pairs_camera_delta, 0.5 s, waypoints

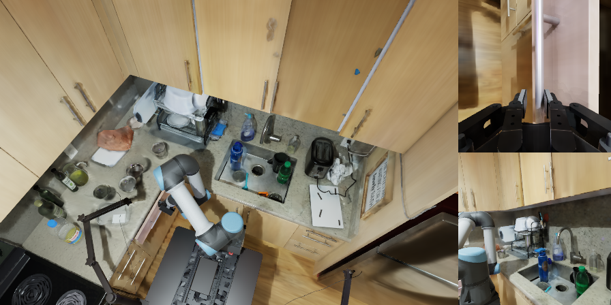R -465 402 1876, -52 49 70, -81 -53 -23, 23. Camera 1876, 0 -54 -84

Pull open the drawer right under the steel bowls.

position x=+124 y=+42 z=-29 rotation rx=+0.9 ry=+3.8 rz=-0.6
